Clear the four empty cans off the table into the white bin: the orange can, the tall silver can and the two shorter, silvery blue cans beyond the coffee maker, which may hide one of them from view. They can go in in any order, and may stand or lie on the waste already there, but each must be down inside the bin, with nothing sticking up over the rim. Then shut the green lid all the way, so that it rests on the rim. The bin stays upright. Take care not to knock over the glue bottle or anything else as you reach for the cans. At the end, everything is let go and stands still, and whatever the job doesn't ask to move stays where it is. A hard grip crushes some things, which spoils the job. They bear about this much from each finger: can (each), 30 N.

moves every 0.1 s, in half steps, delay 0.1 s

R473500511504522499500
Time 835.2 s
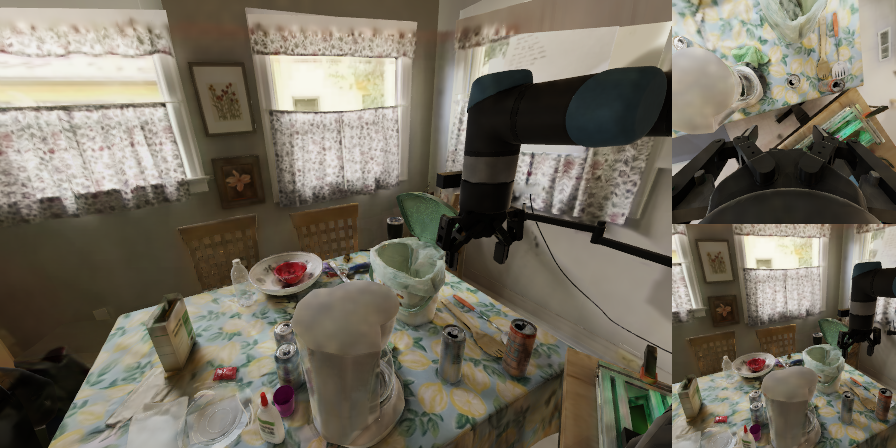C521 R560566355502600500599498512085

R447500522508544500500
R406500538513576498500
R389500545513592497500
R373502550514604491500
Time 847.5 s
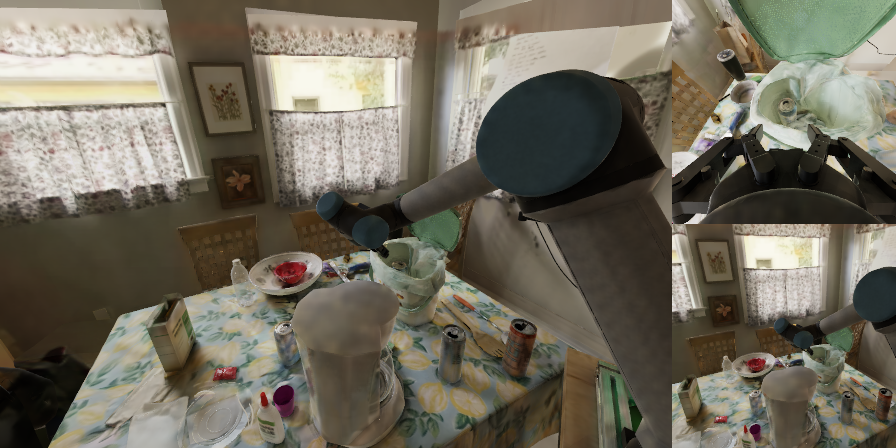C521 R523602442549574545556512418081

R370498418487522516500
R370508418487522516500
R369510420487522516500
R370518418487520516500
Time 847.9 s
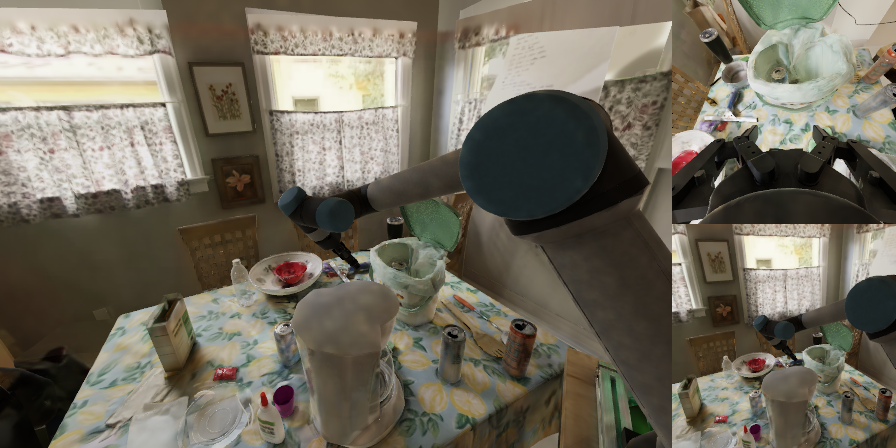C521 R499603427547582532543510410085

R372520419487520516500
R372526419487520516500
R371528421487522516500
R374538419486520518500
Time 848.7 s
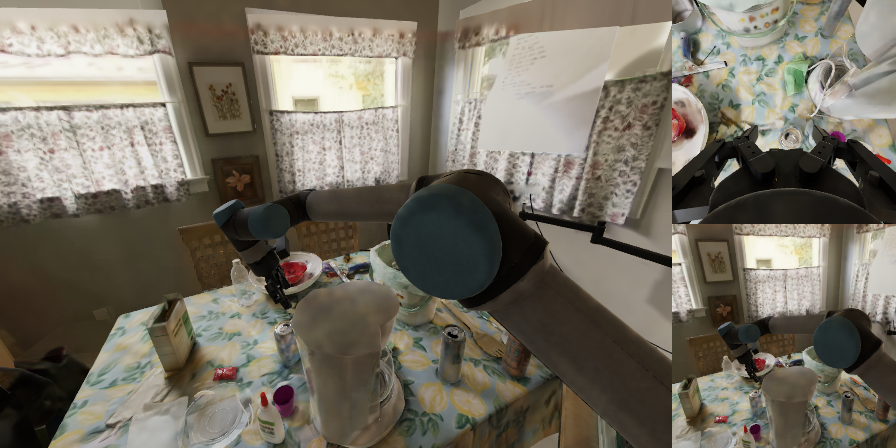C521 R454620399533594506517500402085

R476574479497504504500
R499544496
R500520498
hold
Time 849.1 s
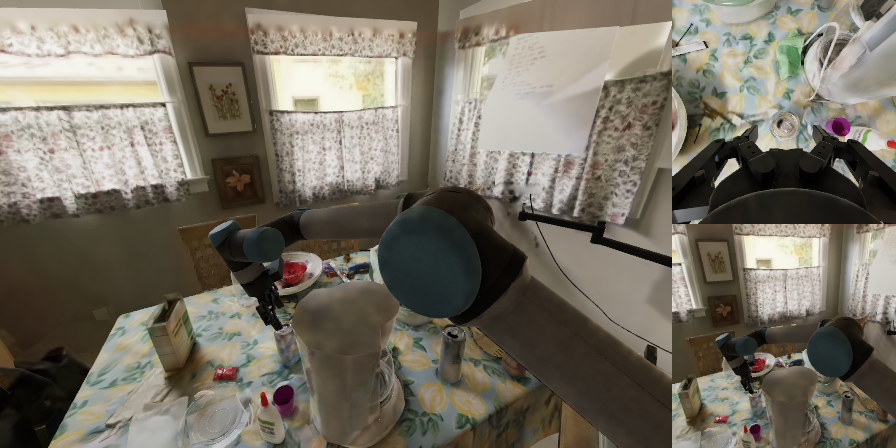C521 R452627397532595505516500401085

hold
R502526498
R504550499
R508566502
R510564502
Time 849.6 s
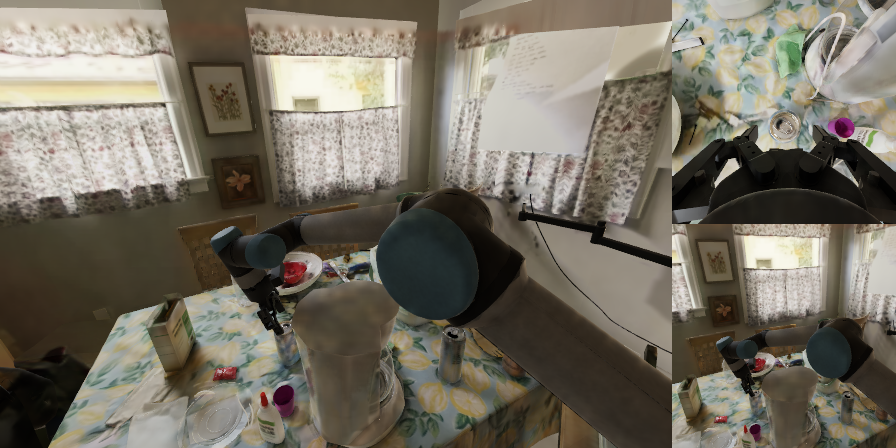C521 R453634397532595505516500401085

R510550502
R508536502
R504518501500500500477
R504510501500500500477
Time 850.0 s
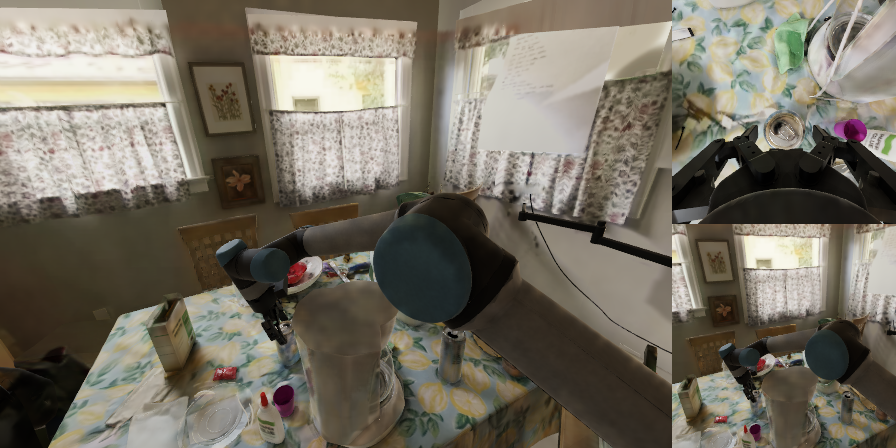C521 R454641397532595505516500401077

R504504501500500500478
R502502500500500500492
hold
hold
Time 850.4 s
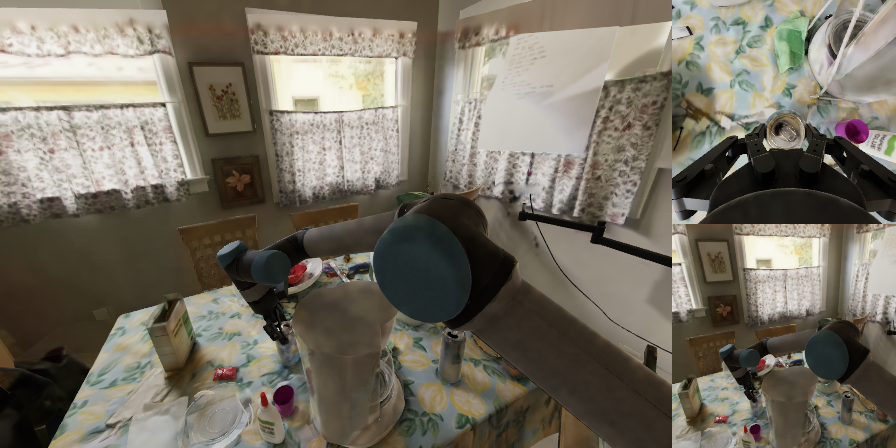C521 R454641397532595505516500401063

hold
R502470500
R504440501
R518394510498494500500
R533370519498490500500
R561362533498480498500
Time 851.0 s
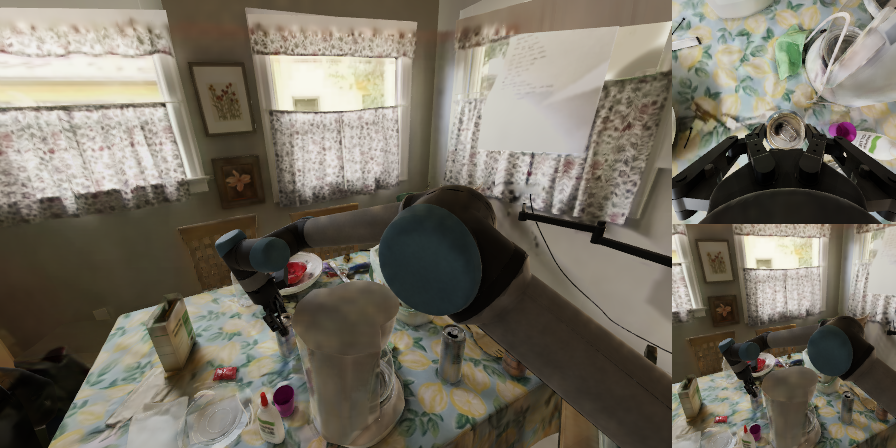C521 R458624399533594505521498402063

R581374541501474496500
R598386549499468494500
R604392552499466494500
R608398553499466494500
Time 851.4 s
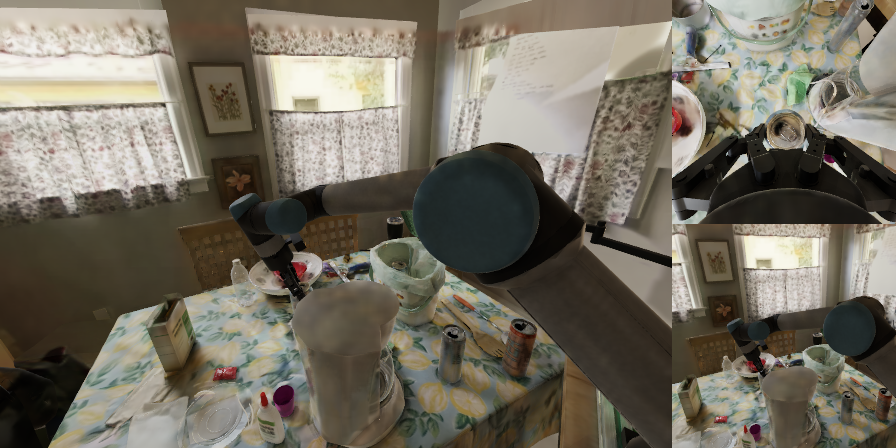C521 R472607406535593510537497407063

R612402553501464494500
R615408554501464494500
R617414555501462494500
R623422558501460494500
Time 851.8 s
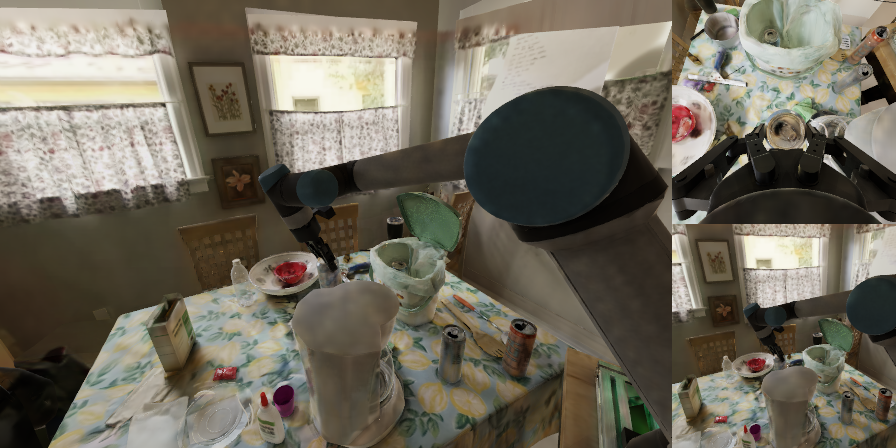C521 R496590417535592519559494420063

R625428558501458494500
R631442559504458493500
R633452560504456493500
R634472562506454493500
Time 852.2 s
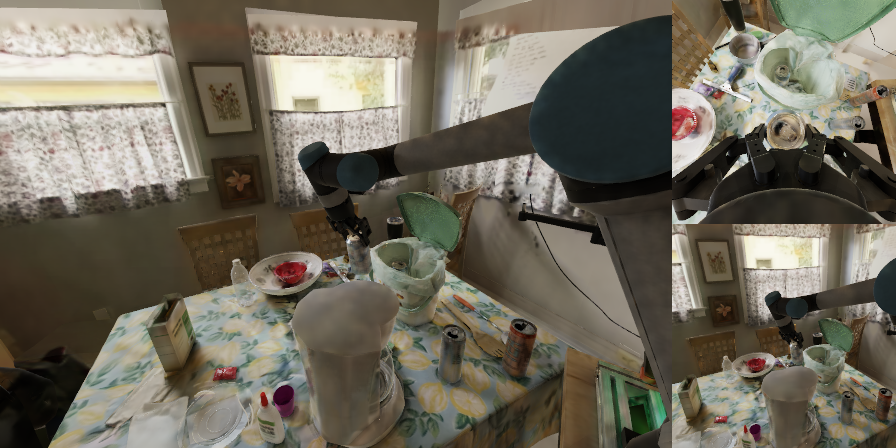C521 R516581427533590529576492436063

R636484563504454493500
R633506558506456493500
R631516557506456493500
R603520544505464495500
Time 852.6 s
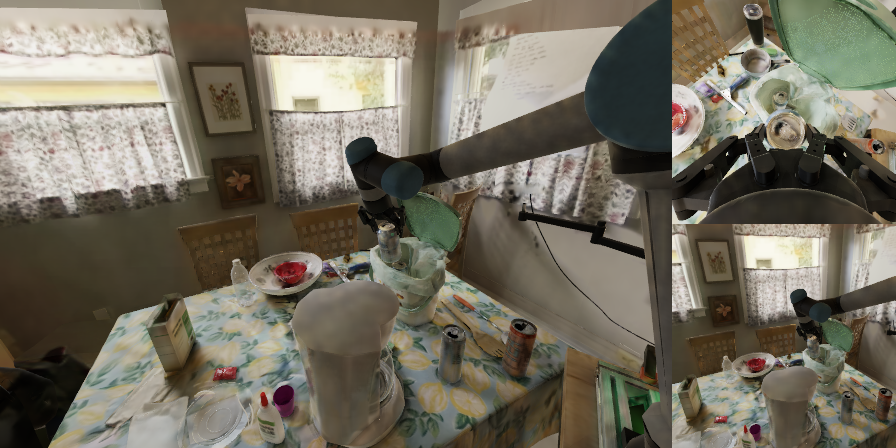C521 R543583439527587541592489463063

R579516534505472497500
R538506516502486498500
R517500506502494500500
R500492498
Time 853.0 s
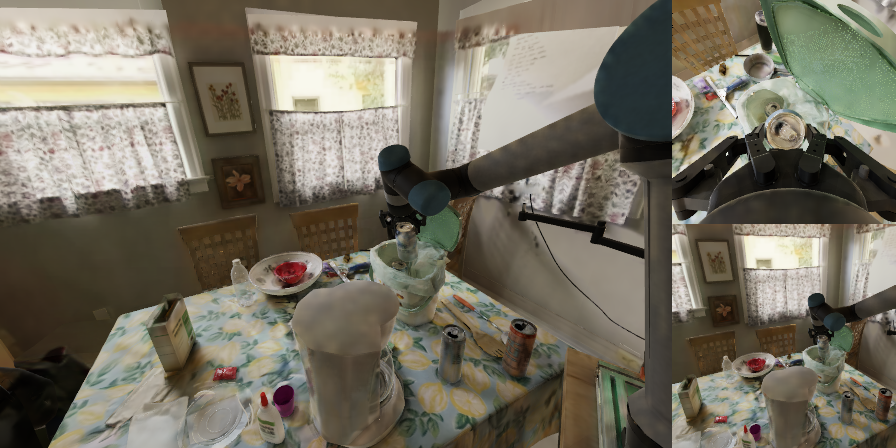C521 R550585442524587544595489471063

R500494498
R500494500
R500494500
R500494500
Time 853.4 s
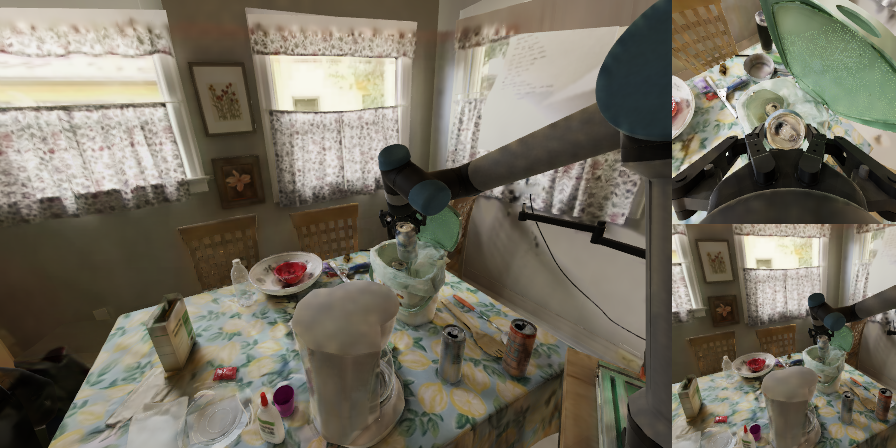C521 R550585442523587544595489471063

R500496500
hold
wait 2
R505528503500500502500
R509556506497500505500
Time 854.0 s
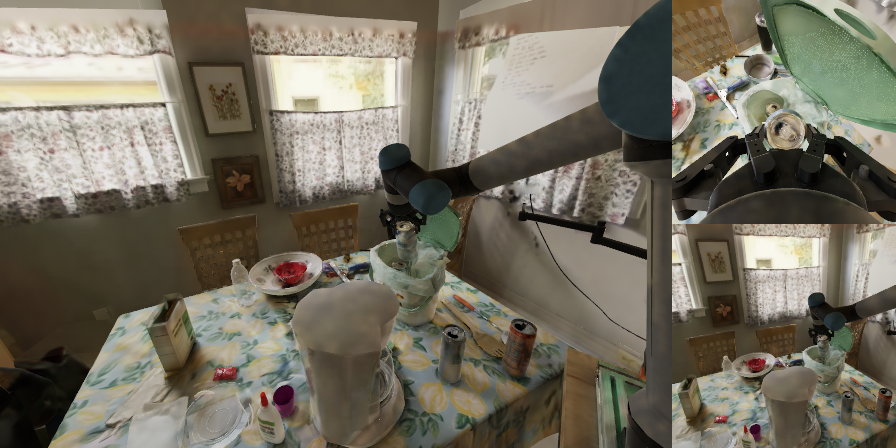C521 R550586442522587544595490471063

R514582509494500509500
R514590509492500511500
R516596509492498509500
R516598509492498509500
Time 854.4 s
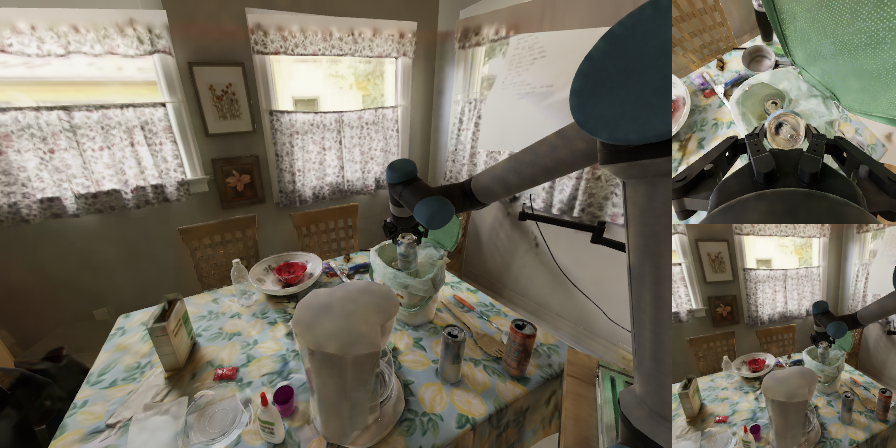C521 R552599444517589542596495472063

R516598509492498509500
R516600509492500509500
R515600507491498506500
R515598507491498506500
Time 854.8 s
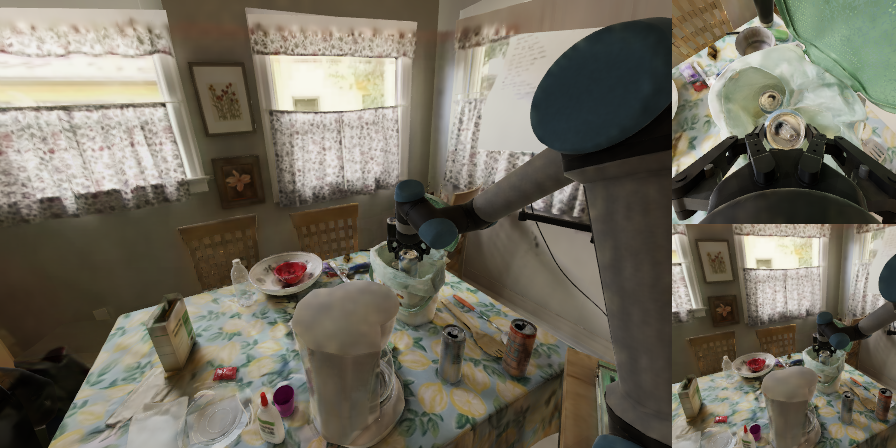C521 R555616446512592538596499472063

R511582506493498507500
R509568504495498505500
R507554504495498503500
R508550502493498503500
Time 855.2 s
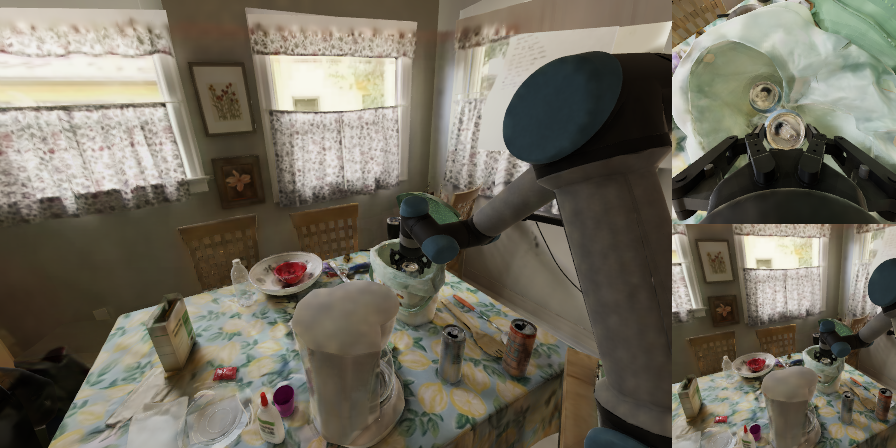C521 R557628447508593535596502474063

R504534501
R502518498
R500508498500500500507
R500506500500500500507
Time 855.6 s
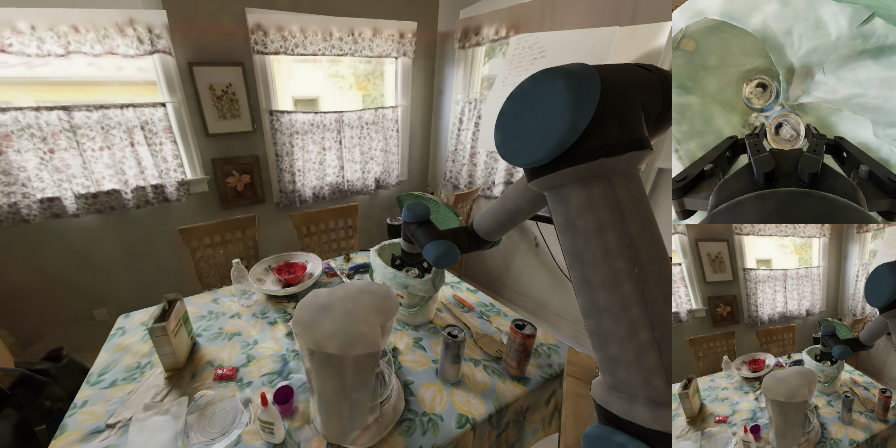C521 R557631447507594534597502474063

R500506500500500500507
R500506498
R500504498
hold
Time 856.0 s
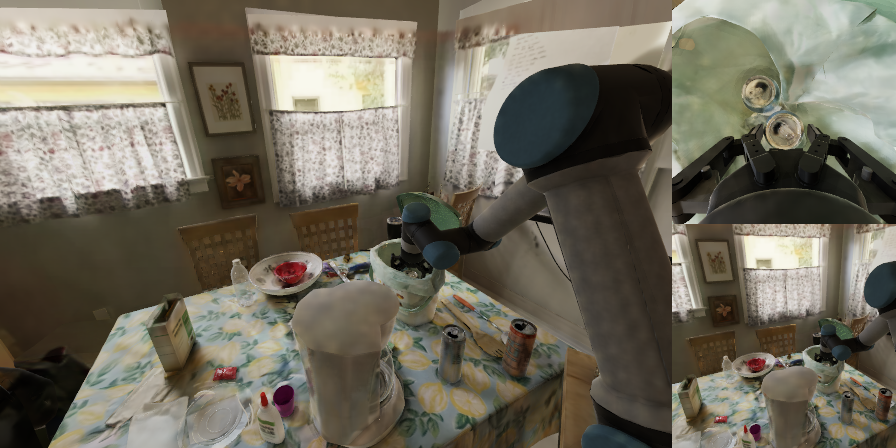C521 R557631447507594534596502474069

hold
R497472495503500496500
R493440493505502495500
R489394485508502489500
R485372483511504488500
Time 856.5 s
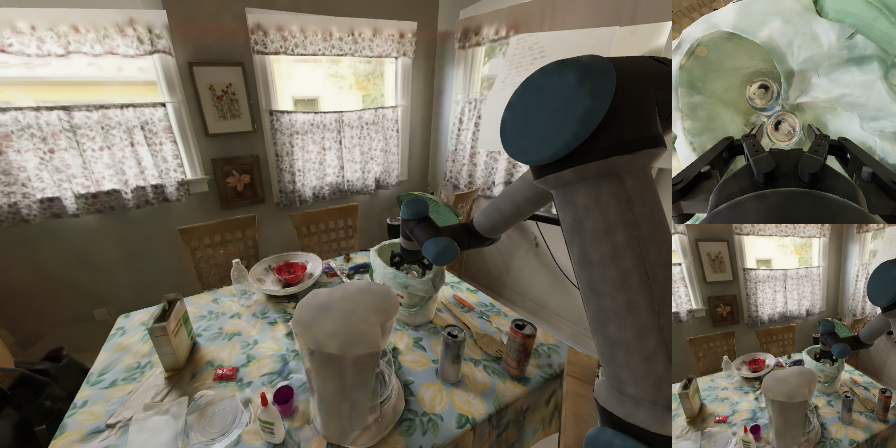C521 R556620445512593536596499473069

R497372453513512488500
R513390425514520491500
R542420394514528493516
R560438384513530495516
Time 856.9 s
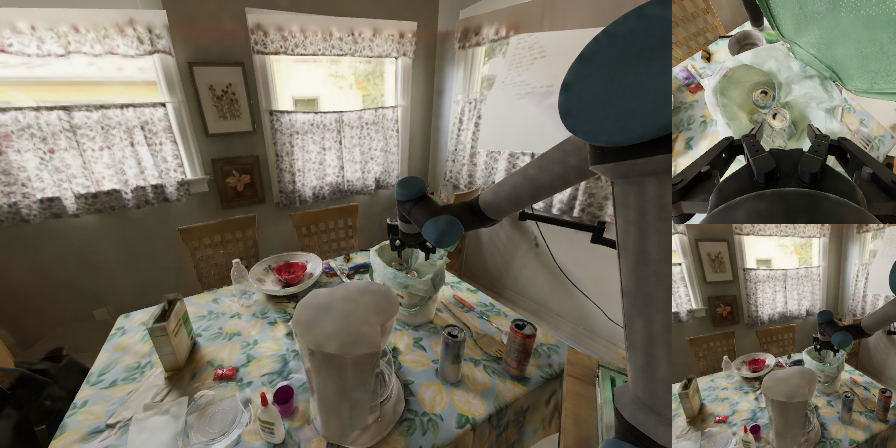C521 R558604434521589541593495463070

R580462378511530496515
R586472379511530498500
R593488382509528498500
R597494385508530500500
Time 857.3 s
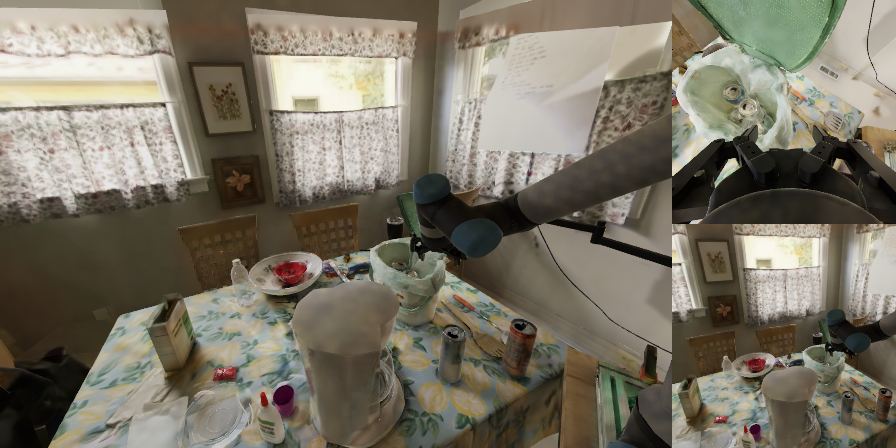C521 R574599412531586541584496446085

R600504388506528499500
R602508390506528499500
R604520393506526499500
R605530397506528499500
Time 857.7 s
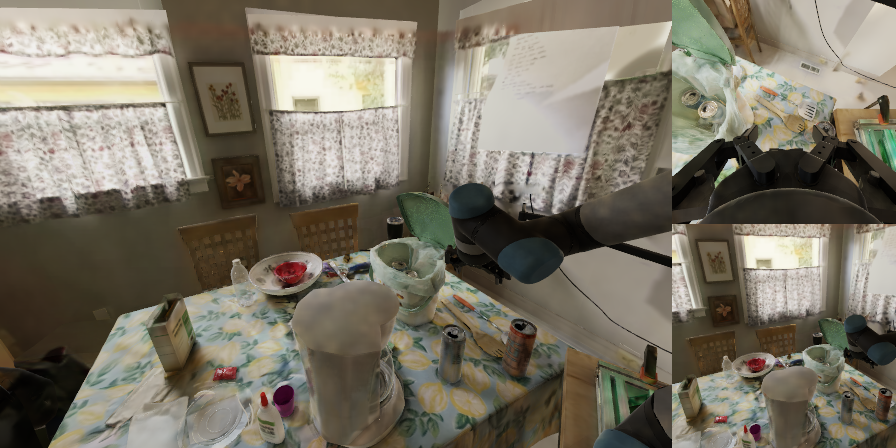C521 R594602390539584538572498431085

R597552414506524499500
R590568431504520499500
R561572463502512498500
R537566487502506500500
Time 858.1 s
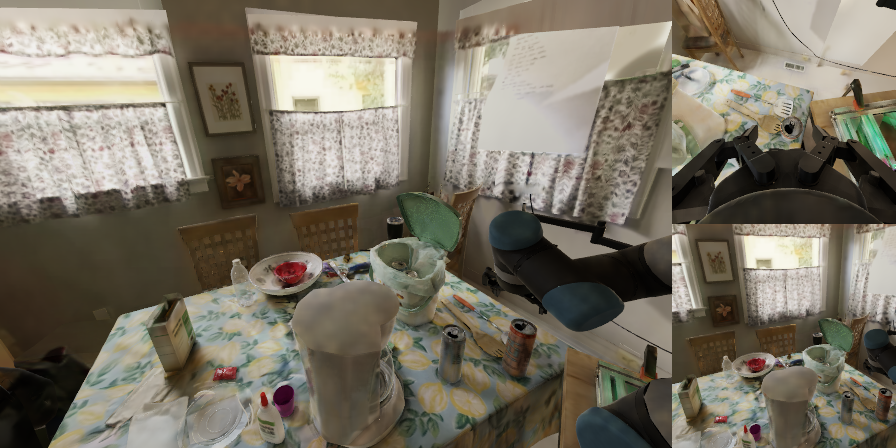C521 R608612379543583536564500423085

R514540503
R508518500
hold
hold
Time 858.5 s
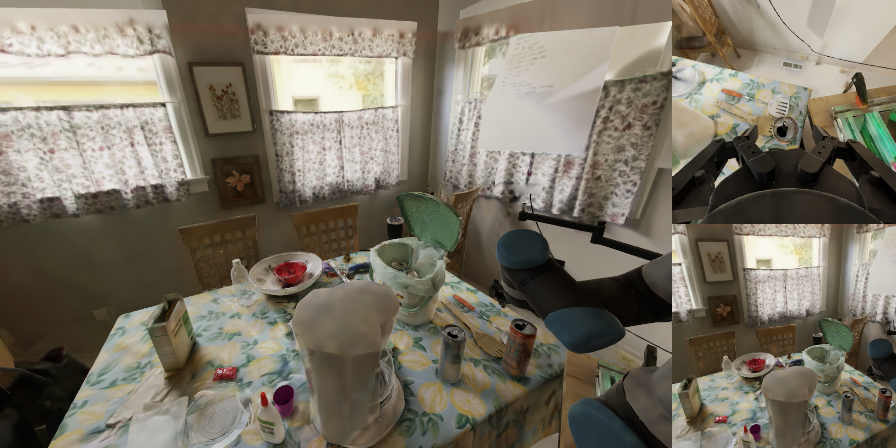C521 R610617379543583536564500423085

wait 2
R505522503
R511546506
R515560507
R514558509
R511544506
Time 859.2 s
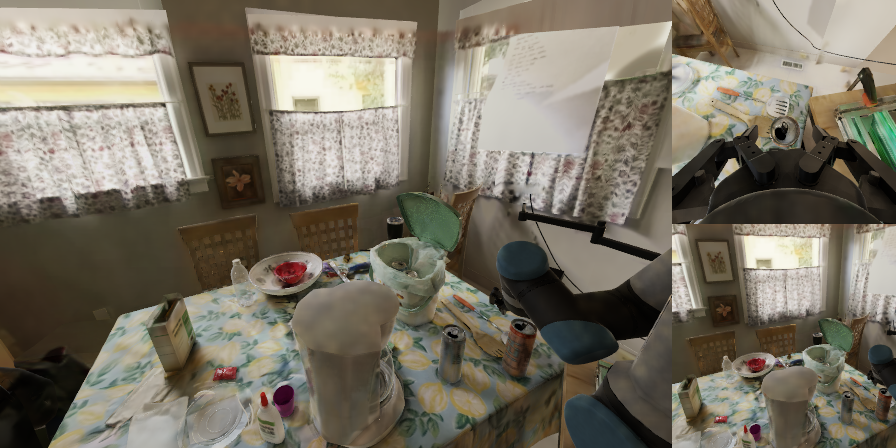C521 R612627380543583536564500423085

R507534506
R502516502500502500469
R500508502500502500469
R500500500500500500470
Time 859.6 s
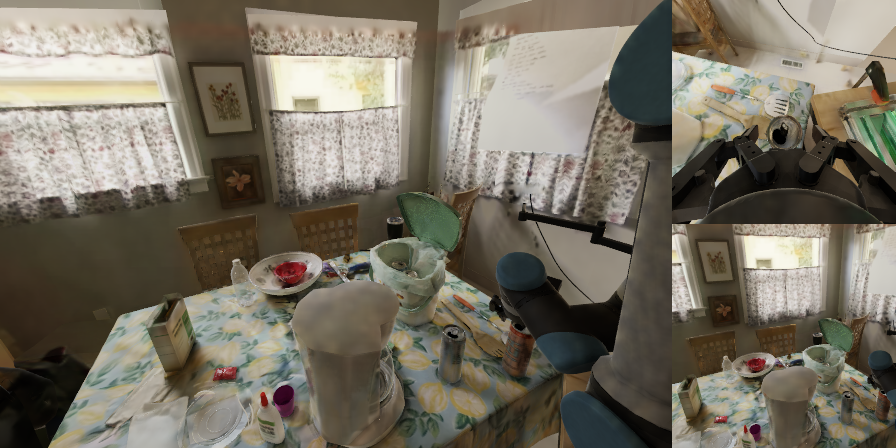C521 R613630381544583535563500422063

R500500500500500500484
hold
hold
hold
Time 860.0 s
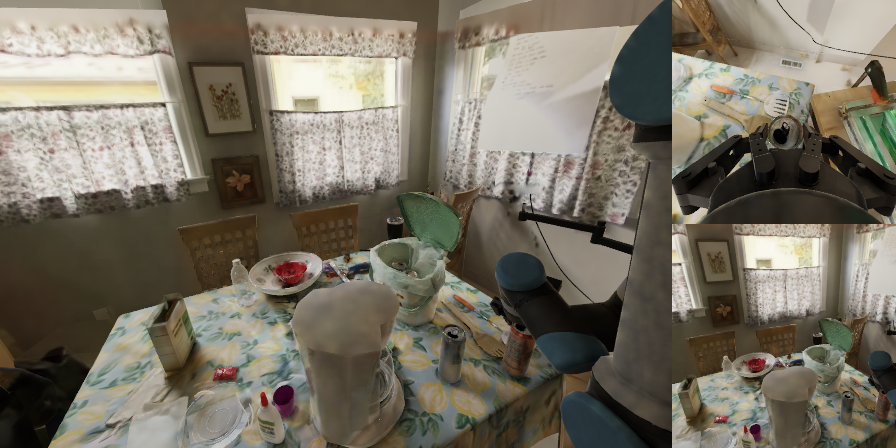C521 R613630381544583535563500422054

hold
R500468502
R500436502
R488388508
R479368514500502498500
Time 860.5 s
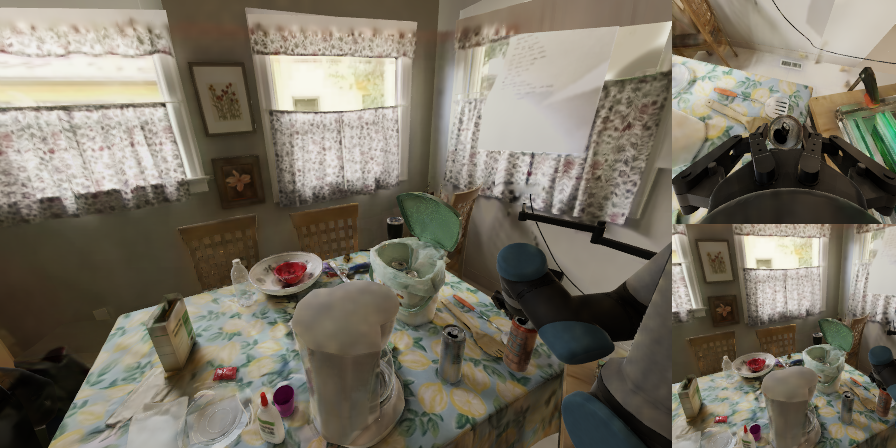C521 R612621381544583535563499422054

R458354526502506498500
R446360534502510498500
R430366543504512501500
R427370548502512498500
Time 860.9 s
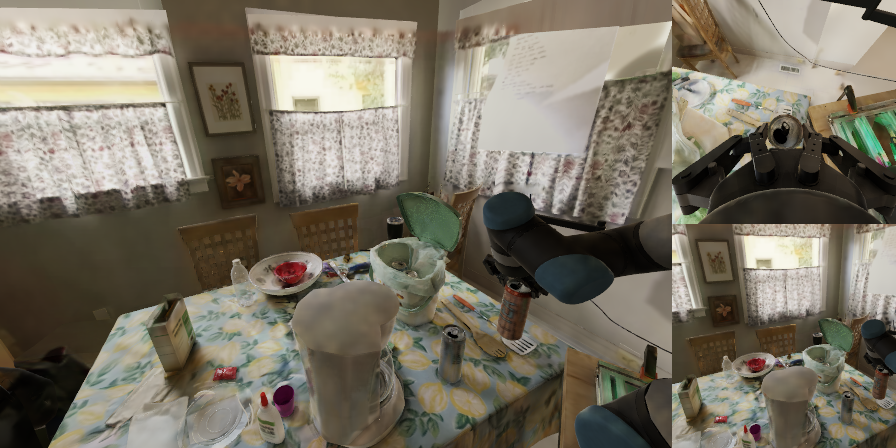C521 R603595386546582533559499419054

R419378557502512498500
R416386562502512498500
R410402571504514499500
R406412579502514498500
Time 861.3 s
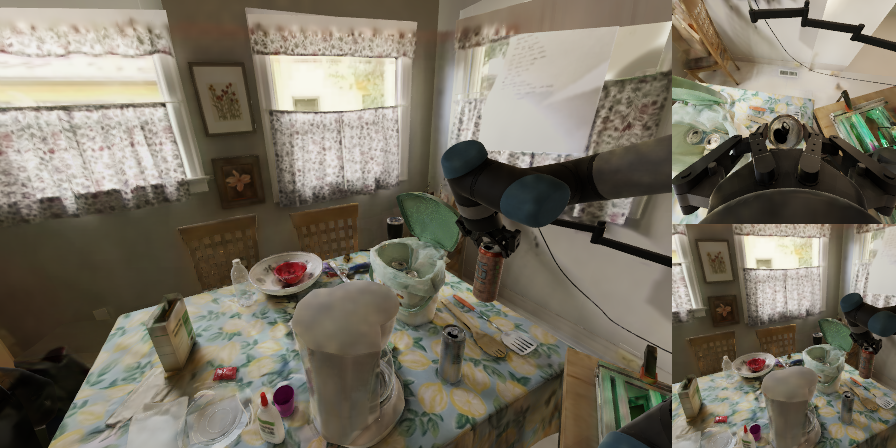C521 R588574397549582530552500415054

R401436594502514498500
R400454602502514498500
R398482610504516499500
R400494612502516498500
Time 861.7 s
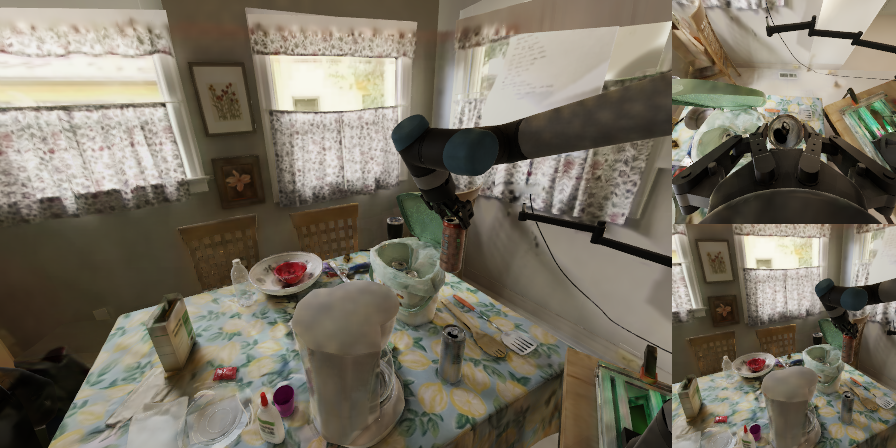C521 R570565415553581527544501410054

R403512615502514498500
R405522615503514496500
R409532614503514496500
R412534613503514496500
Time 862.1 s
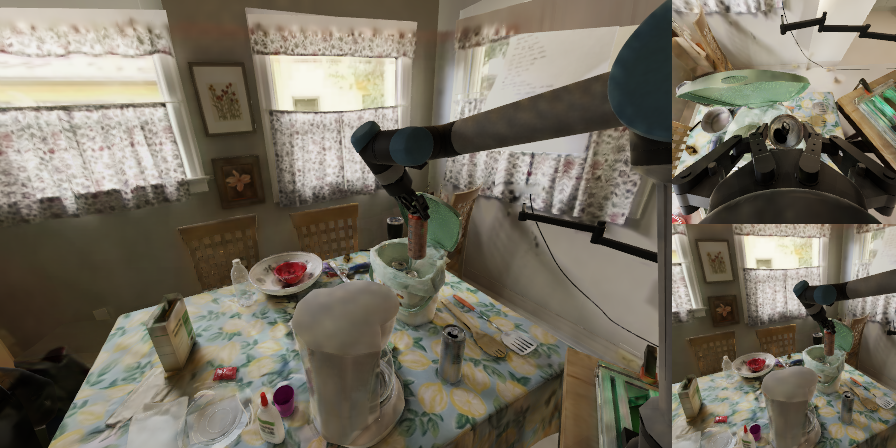C521 R553568437556579523536502407054

R431530588502510498500
R446524566502506498500
R473512531
R487506516
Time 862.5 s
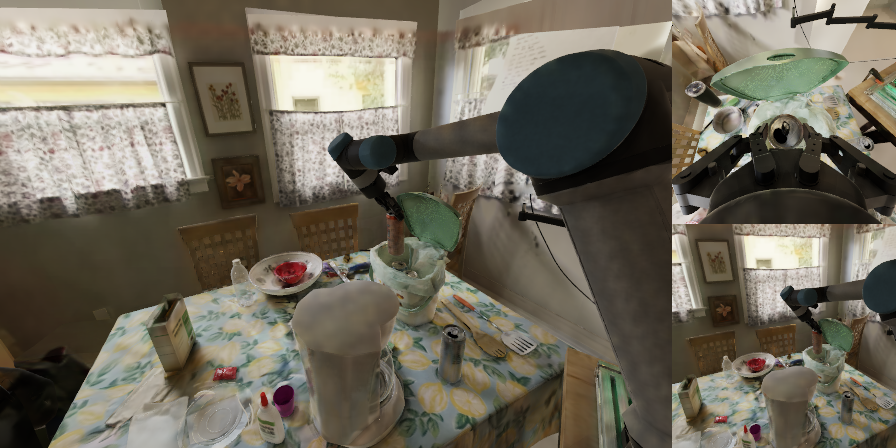C521 R542573450558579521531503405054

hold
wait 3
R498528500500502502500
R496556501
R495584503
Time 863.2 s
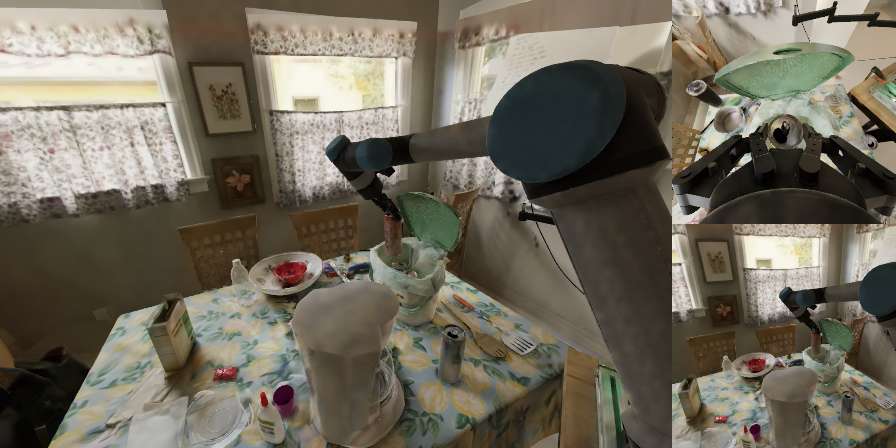C521 R542579450557579521530503405054

R497592504500502502500
R502596502
R504596503497500504500
R505596505497498504500
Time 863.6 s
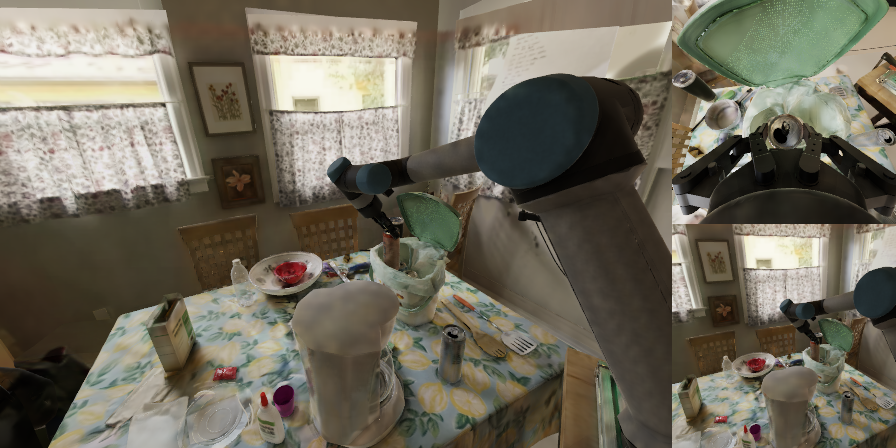C521 R541593451557580521530503405054

R507596506495498505500
R509596506495498505500
R511594506495498505500
R509580504
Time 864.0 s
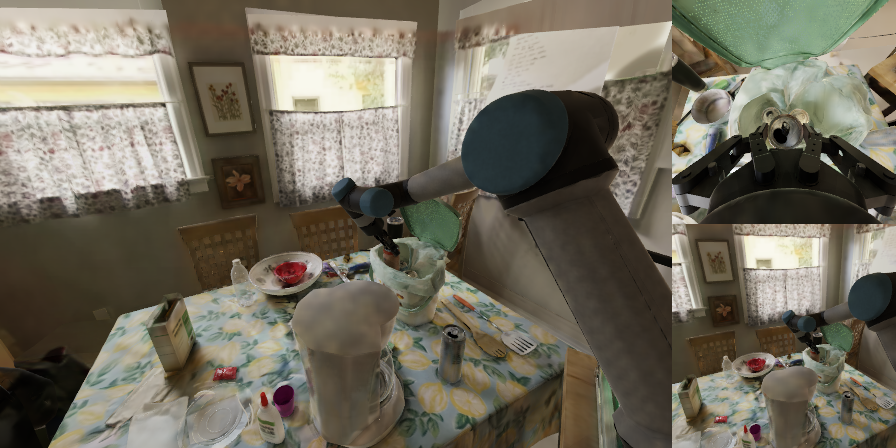C521 R542610452553582519531502405054

R509564504495498503500
R507550504
R507546504
R506530501
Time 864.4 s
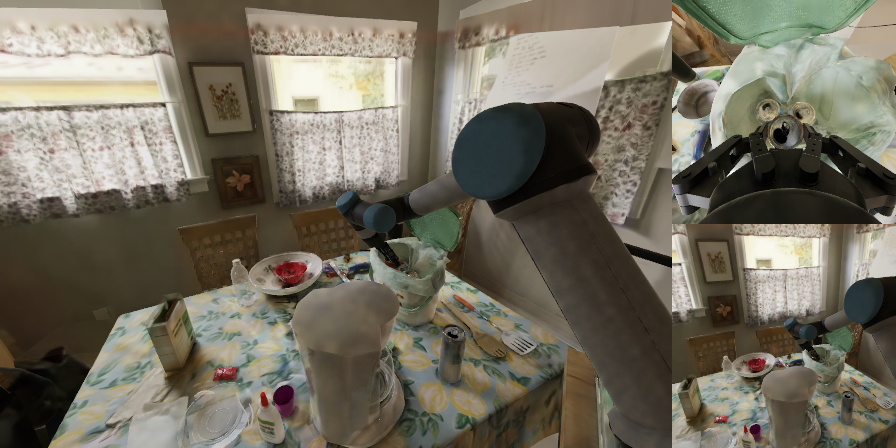C521 R543620453552583519532501405054

R506514499
R504504499498498502507
R504504499498498502507
R504502499500500500507
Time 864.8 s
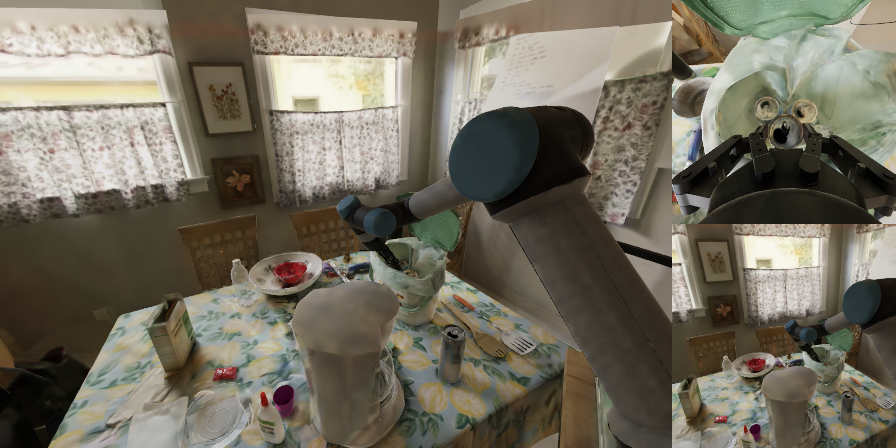C521 R543621453551584518533500406061

hold
hold
hold
hold
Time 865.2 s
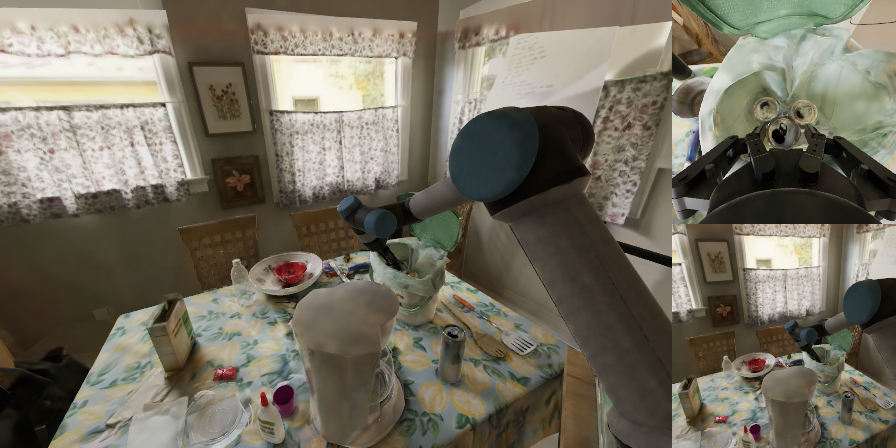C521 R544621453552583518533500405061

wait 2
R496464499
R493432494503502496500
R490390490505504495524
R491372484507504495524
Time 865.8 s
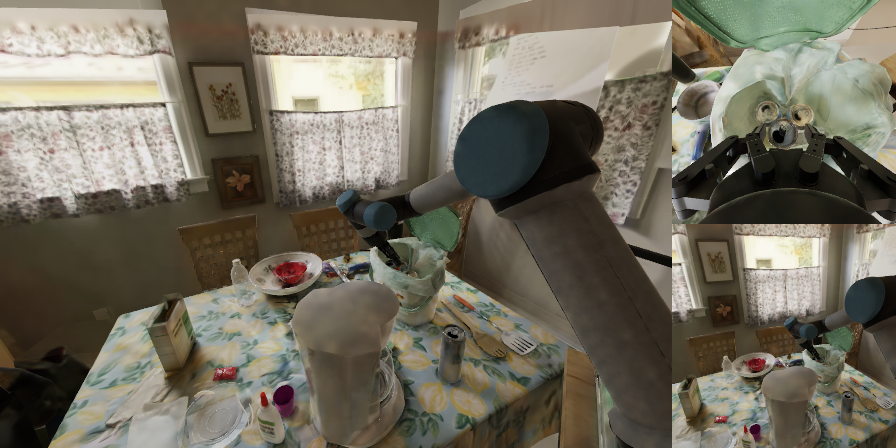C521 R543609451554582519531501405068

R504388452503500505523
R518416420497496514512
R535458381491492525500
R544474366490490531500
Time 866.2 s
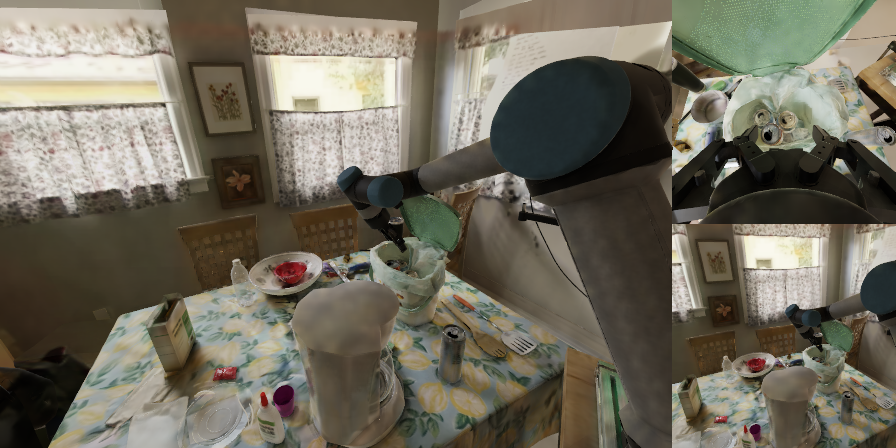C521 R546595439548586518533502406085

R550498353487488534500
R550504355487488534500
R550518355485486534500
R552522355483486533500
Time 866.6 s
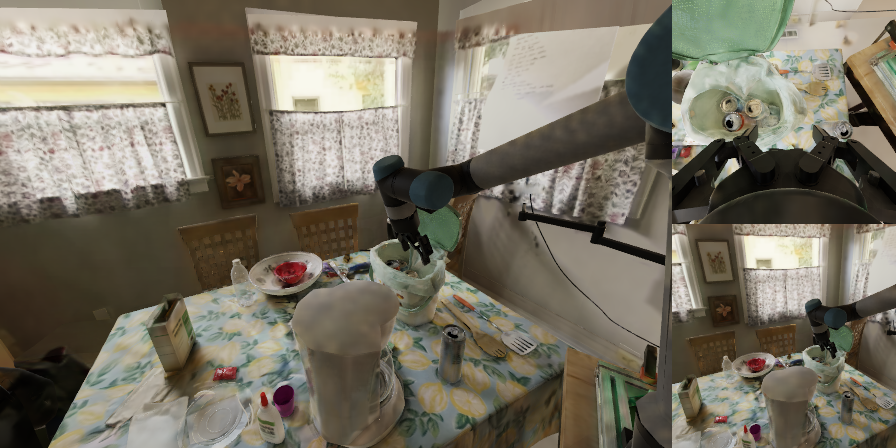C521 R555596412527595513539502408085

R552536357483486531500
R551544361481488531500
R543568380484490527500
R537586397485490523500
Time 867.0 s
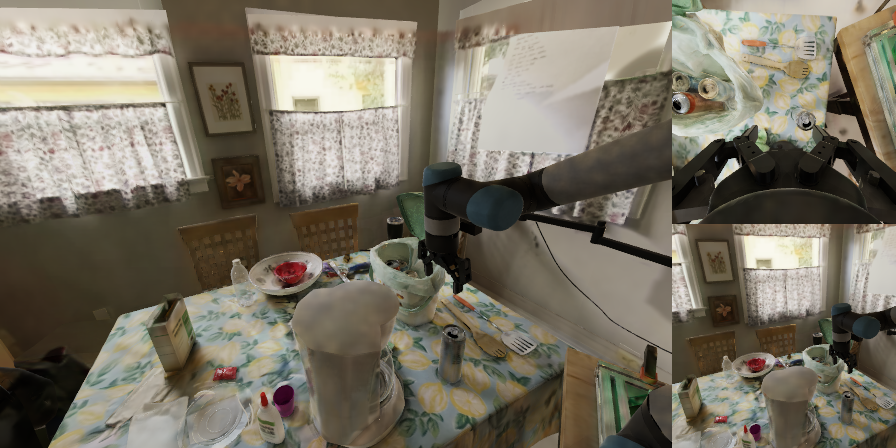C521 R565606385505600503547500412085

R521590439493494513500
R510580469497496505500
R501546496
R502520498
